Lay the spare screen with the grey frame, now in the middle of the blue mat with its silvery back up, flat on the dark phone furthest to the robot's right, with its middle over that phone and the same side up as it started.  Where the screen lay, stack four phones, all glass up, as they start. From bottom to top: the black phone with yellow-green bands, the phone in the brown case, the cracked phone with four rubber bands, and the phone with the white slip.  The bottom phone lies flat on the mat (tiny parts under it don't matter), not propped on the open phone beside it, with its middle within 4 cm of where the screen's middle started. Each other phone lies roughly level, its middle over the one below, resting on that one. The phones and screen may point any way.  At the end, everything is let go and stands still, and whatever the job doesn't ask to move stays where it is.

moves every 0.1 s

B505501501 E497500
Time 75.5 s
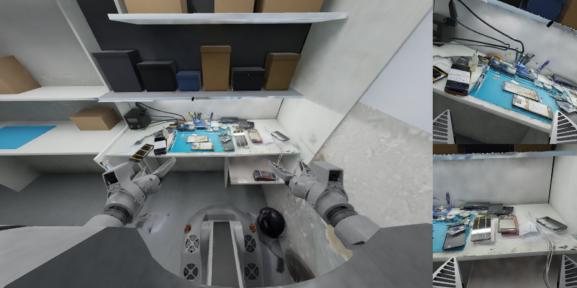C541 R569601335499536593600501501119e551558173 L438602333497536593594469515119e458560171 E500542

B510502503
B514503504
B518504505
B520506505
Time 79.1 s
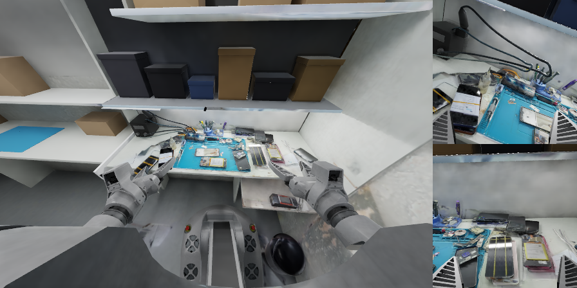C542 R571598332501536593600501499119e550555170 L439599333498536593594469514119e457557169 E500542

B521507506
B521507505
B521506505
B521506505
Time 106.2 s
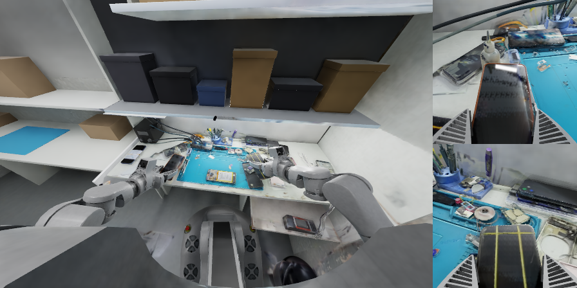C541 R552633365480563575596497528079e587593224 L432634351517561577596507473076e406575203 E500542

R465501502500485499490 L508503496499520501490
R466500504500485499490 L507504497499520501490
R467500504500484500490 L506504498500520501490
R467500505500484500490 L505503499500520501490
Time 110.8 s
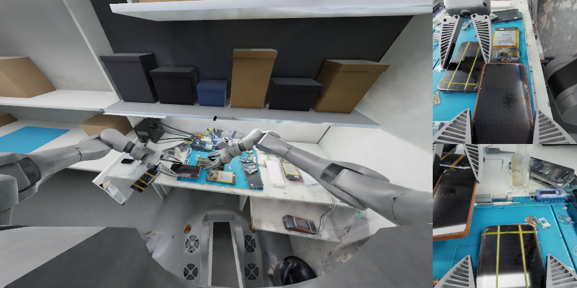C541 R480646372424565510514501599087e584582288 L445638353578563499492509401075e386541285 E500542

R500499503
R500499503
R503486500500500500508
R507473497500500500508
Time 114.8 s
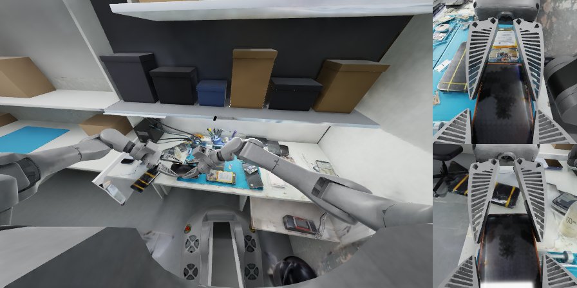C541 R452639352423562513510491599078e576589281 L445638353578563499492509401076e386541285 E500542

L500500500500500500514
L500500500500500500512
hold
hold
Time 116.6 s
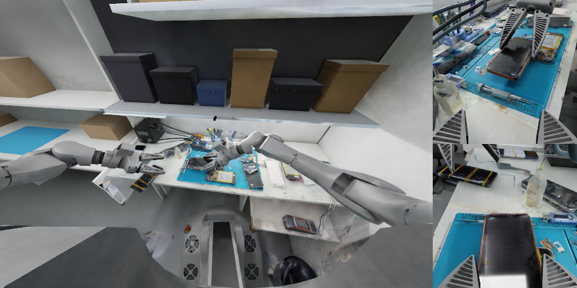C541 R475639364423562515512491599078e588584281 L425629354573559533534511406088e376529260 E500542

R534500517500501500490 L461519462492469499500e492507405
R531503518e506498499 L448521458491464500506e493508393
R518504510e501500498 L443520459491468502506e494504405
R506505502 L442520461491474504500e496499422
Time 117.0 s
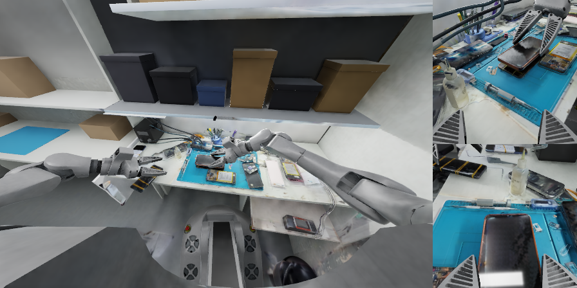C541 R486639370423561516513491599078e591583282 L422628352567557548555507417093e375534240 E500542

R510506503 L441520460491474504500e500497427
R511510505 L456523462492476501500e504499438
R508512504 L472520470494479499500
R502508501 L486511484497489499500
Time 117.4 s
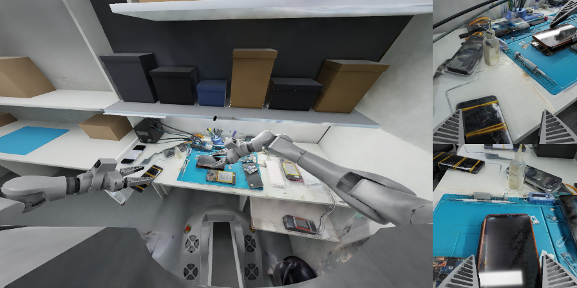C541 R489642372423561516513491599078e591583281 L407632343550561562576503435093e376533219 E500542

R500504499 L488508487498490499500
R500502499 L485504491499488500500
R500502499 L485505489498488499500
R500502499 L492504492498493499500
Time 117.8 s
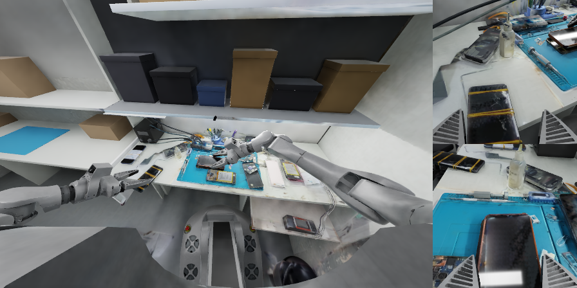C541 R489643372422561516513491599078e590583281 L401633339541561568585502448093e379533211 E500542

R500502499 L493503494498494500500
L493503495499494500500
L493504493499494499500
L494503494499494499500
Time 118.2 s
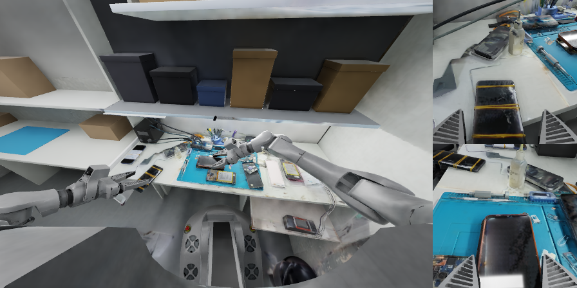C541 R488643372423561516513491599077e590583281 L398634338535562570589501454093e380533207 E500542

L494503495499495500500
L494503495499495500500
L494503495499495500500
L495502496499496500500
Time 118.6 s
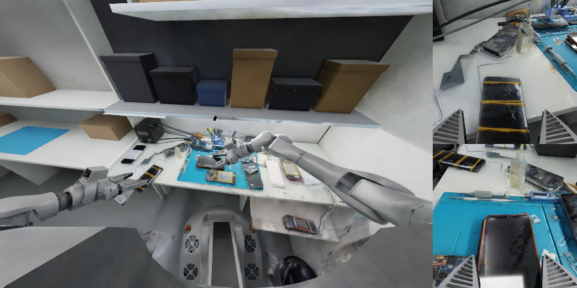C541 R488643372423561515513491599077e590583281 L396634337531562572592501460093e381533205 E500542

L498502497
L499502497
L500502497
L500502498
L500502498
L499502498
L500502499
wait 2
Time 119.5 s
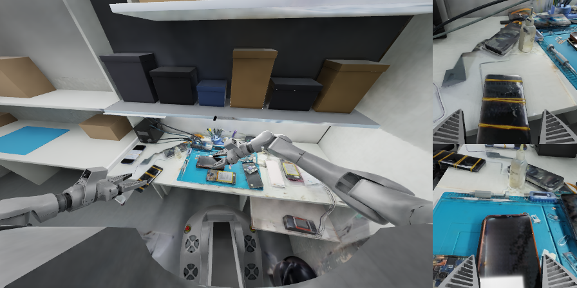C541 R488643372423561515513491599077e590583281 L396634337530562572592500462093e381533204 E500542

hold
hold
R501500500500500500514 L506506512500500502500
R501500500500500500514 L512512523501499503500
R511493497500501500512 L513511527502500503500
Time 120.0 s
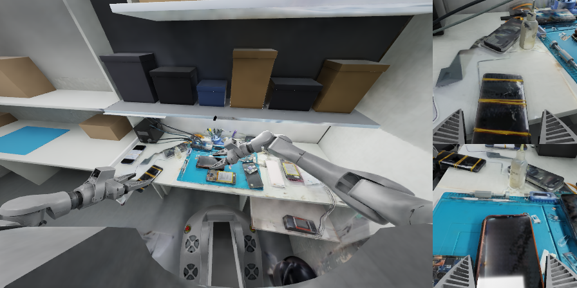C541 R489643371423561515513491599088e591583281 L399639341528563572593502463093e380535208 E500542

R522485495 L510510524502500503500
R529486490499503500500 L504512517
R530491487497505500500 L501512511
R531496484496506500500 L498506508
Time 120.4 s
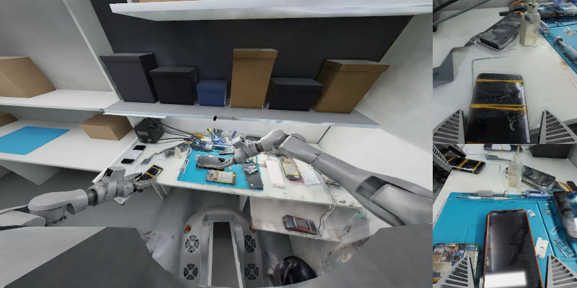C541 R498638369423561517516492598090e599581277 L401644345527564572593503463093e379539213 E500542

R531497484497506500500 L498500506
R531498483497506500500 L498498504501501501470
R531498482497506500500 L499498502500501501470
R529499483497506500500 L500493502500501501486
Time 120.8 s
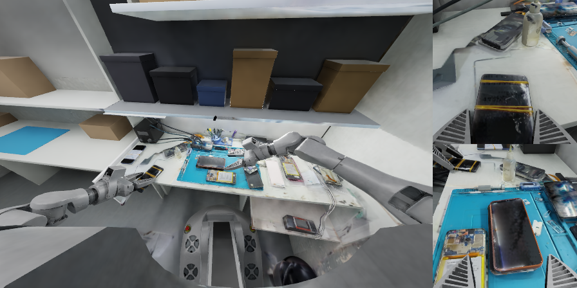C541 R511635363424562522525495597090e609577267 L400644346526563573593504463077e379539214 E500542

R524500485497505500500 L500488501501500501487
R520501487497504500500e510495483 L502489499500500500487
R511501492498502500500e504499490 L501495498
R507502491498502500500 L500493499
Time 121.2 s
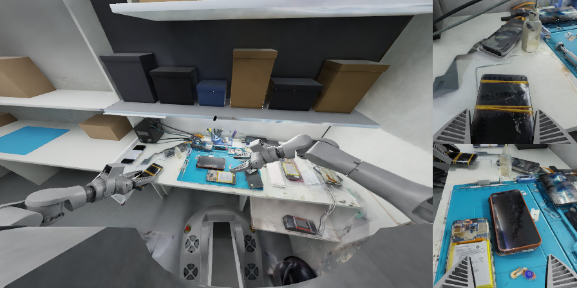C541 R518635360425562524529498596090e613575261 L401641347526563573593505463077e379538213 E500542

R508498494 L500490500
R509498494498502500500 L502491499
R507499495 L503493498
R506499497 L502494498
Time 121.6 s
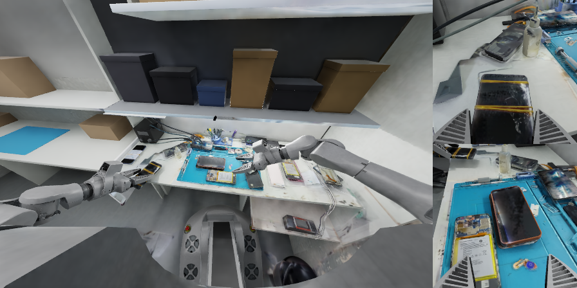C541 R521635358426563524531499595090e615573259 L400637347525563573593506463077e379536212 E500542

R505498497500502500500 L502494499
R504496497 L502494499
R504498496 L502494499
R504498497499501501500 L502495498
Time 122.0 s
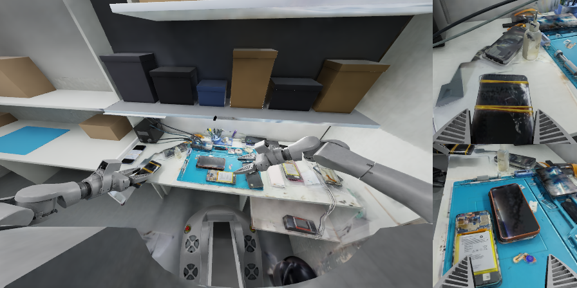C541 R523634357427563525532499595090e616572257 L400635347525563573593506463077e379535211 E500542

R502497499 L502497499
L502499499
R499498500 L502499499
R499498500 L502499499
R499498501 L502499500
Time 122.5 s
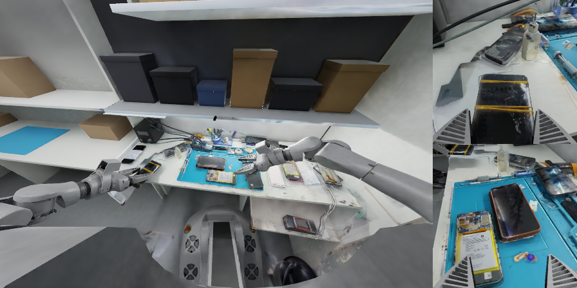C541 R524634356427563525533500595090e617571256 L400634347526563573593505463077e379535211 E500542

R499498501
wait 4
L514498504501501500490
L528496509501503500490
L535495511501503500490
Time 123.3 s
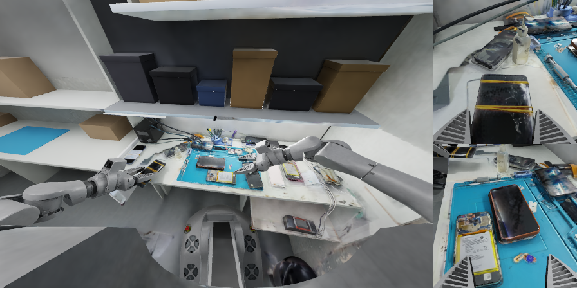C541 R524634357426563525533500594090e617571256 L408634348528563572592505461077e379536212 E500542

L534495512501503500490
L536496509501503500490
L535496508502503500490
L536497506502503500490
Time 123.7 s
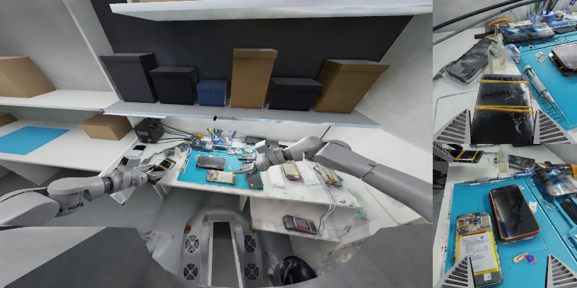C541 R524634357426563525533500594090e617571256 L422633351531562572590504457077e378537217 E500542

L535497506502503500490
L536497506502503500490e500510511
L536497507e500511512
L534495510502502501490
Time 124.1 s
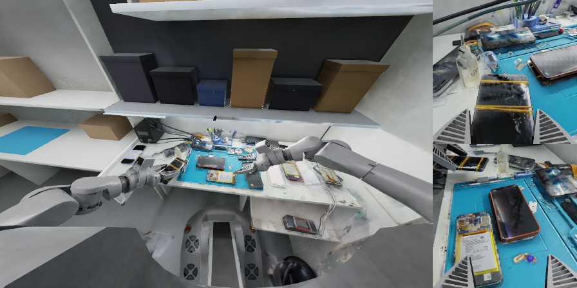C541 R524634357426563525533500594090e617571256 L437634352534561571589504454077e377540222 E500542

L534495511502503500490
L534495513502504500490
L533495515502503501490
L532494518503503501490
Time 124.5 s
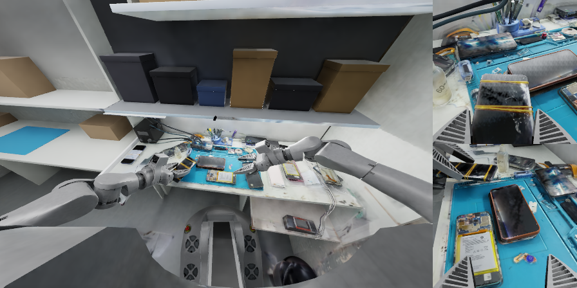C541 R524634357426563525533500594090e617571256 L451635355538561570586504450077e377543231 E500542

L532493520503503500490e503517525
L531491523503503500490e505522523
L530489526504502500490
L529488528505502501490
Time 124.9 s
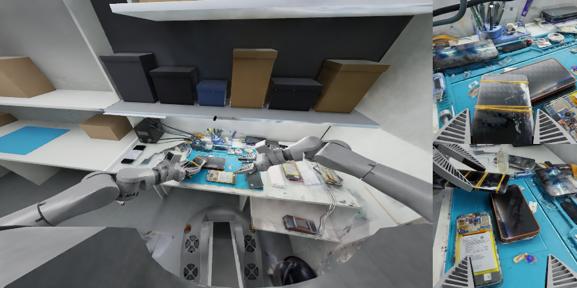C541 R524634357426563525533500594090e617571256 L465636360541561568584503446077e379551241 E500542

L529489527504502501490
L529489528504502500490
L529490528504502500490
L527491526504502500490
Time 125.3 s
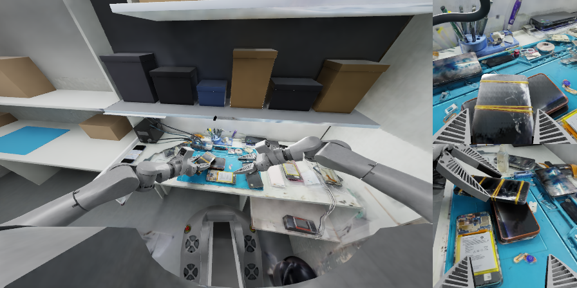C541 R524634357426563525533500594090e617571256 L478635367544559567582504442077e383560250 E500542

L523491523504501500490
L518493518
L512500514502500501490
L507505511
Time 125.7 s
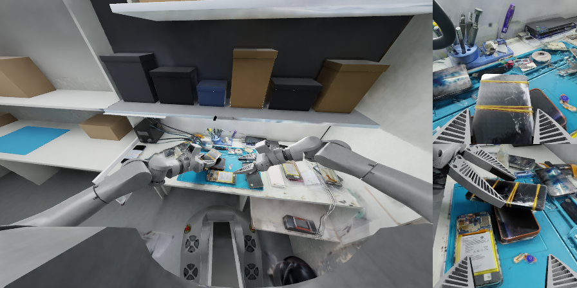C541 R524634357426563525533500594090e617571256 L485635372545558568581506441077e387566256 E500542

L504506509
L505505507
L504504506501501500490
L502501505
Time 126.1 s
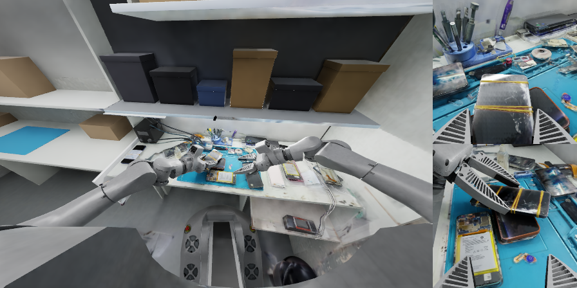C541 R524634357426563525533500594090e617571256 L487638373546558567580506441077e389568258 E500542

L500501504e503505498
L500503503e503505497
L500506501
L499507500
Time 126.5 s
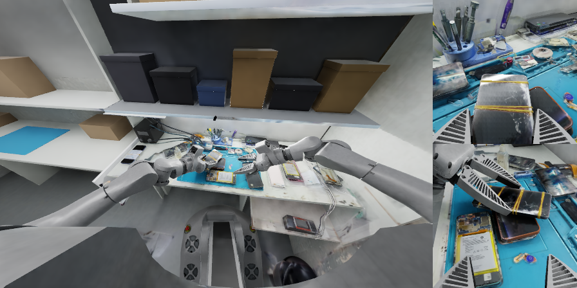C541 R524634357426563525533500594090e617571256 L487639374546558568580506441077e389570257 E500542

L500504501
L500502501
hold
hold
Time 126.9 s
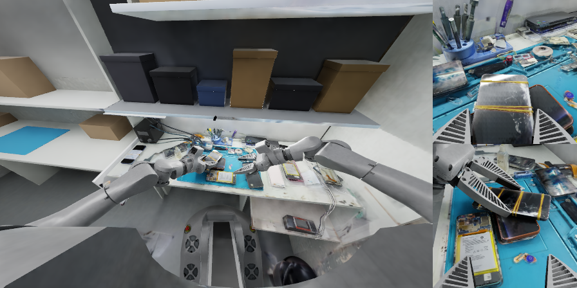C541 R524634357426563525533500594090e617571256 L487640374546558568580506441077e390570257 E500542

hold
hold
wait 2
L500501500
L500502500
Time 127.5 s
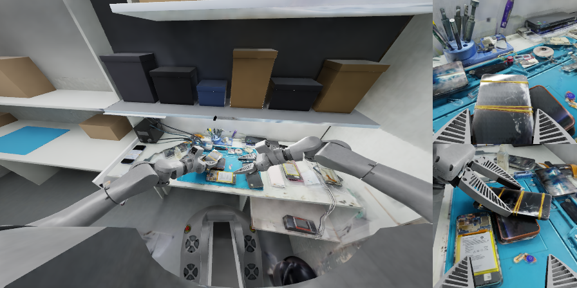C541 R524634357426563525533500594090e617571256 L487640374545557568580506441077e390570257 E500542

L500502500500500500514
L500501500500500500514
L500501499500500500512
hold
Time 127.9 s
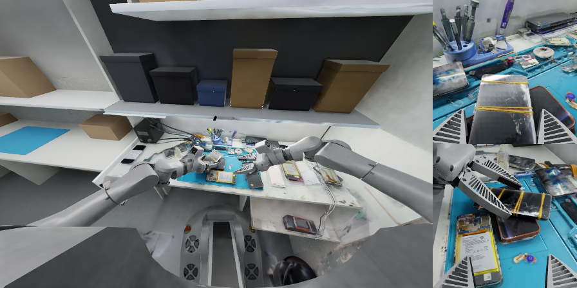C541 R524634357426563525533500594090e617571256 L487640374546557568580506441089e389570257 E500542

hold
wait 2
L495488494
L490476487
L480480484499499500500
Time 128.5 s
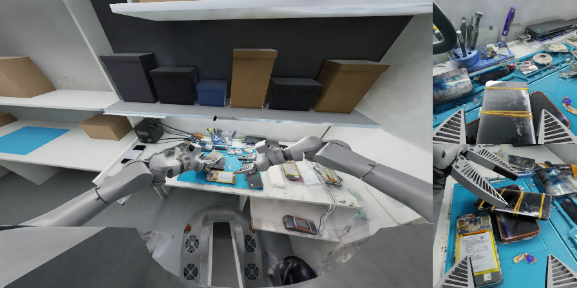C541 R524634357426563525533500594090e617571256 L484633372546556569581507441089e387566254 E500542

L473492484498497500500
L468500487498496500500
L467503488499496500500
L466505488498497500500
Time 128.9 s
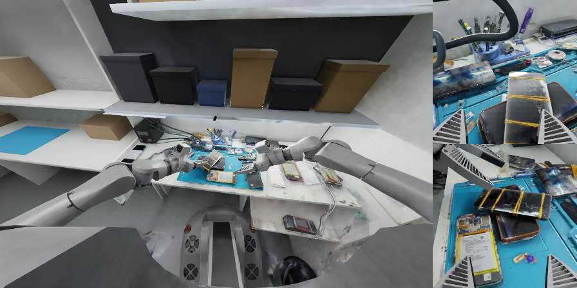C541 R524634357426563525533500594090e617571256 L472631370542556571584507446089e382559247 E500542

L468506486498497499500
L466506487498496500500e494487475
L467508486497496500500e496490474
L467508488497496499500
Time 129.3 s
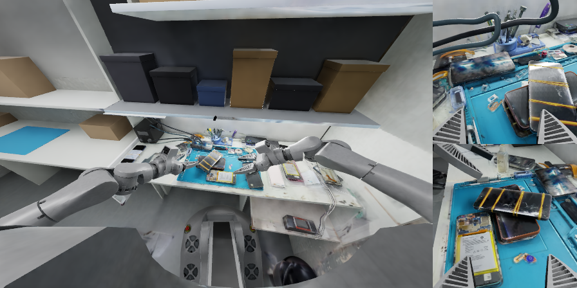C541 R524634357426563525533500594090e617571256 L457631366538557573587506450089e379552238 E500542

L466507490498496499500
L466506492498496499500
L466506493498496499500
L465505496498496499500
